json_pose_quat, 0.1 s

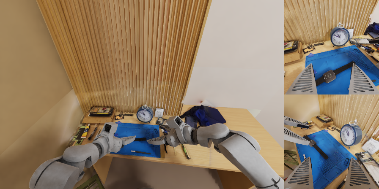R 454 -51 89, 49 59 -64, 77 -64 0, 119. L 453 130 89, 73 -30 -62, -38 -93 0, 119. Base. Camera 51 27 662, 81 0 -59, 0 -100 0
{"right": {"position": [0.454, -0.051, 0.089], "rotation": [0.180, -0.822, -0.382, -0.382], "gripper": 0.119}, "left": {"position": [0.453, 0.130, 0.089], "rotation": [0.084, 0.882, -0.174, 0.430], "gripper": 0.119}, "base": [0.000, 0.000, 0.000]}

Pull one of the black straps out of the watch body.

{"right": {"position": [0.453, -0.047, 0.087], "rotation": [0.183, -0.820, -0.389, -0.378], "gripper": 0.079}, "left": {"position": [0.453, 0.130, 0.088], "rotation": [0.087, 0.881, -0.183, 0.426], "gripper": 0.079}}
